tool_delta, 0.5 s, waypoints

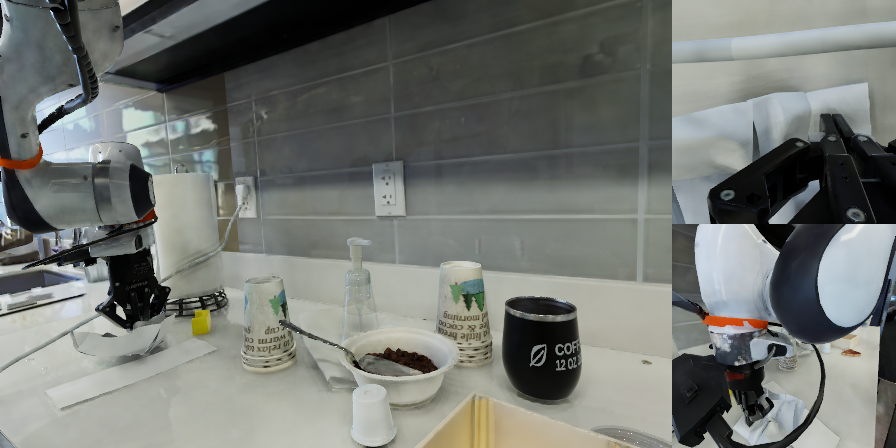R -373 252 675, -1 100 4, 53 -3 85, 4. Camera 275, -1 9 100, 100 6 0

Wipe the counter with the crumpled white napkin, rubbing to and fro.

R408463506505497498514
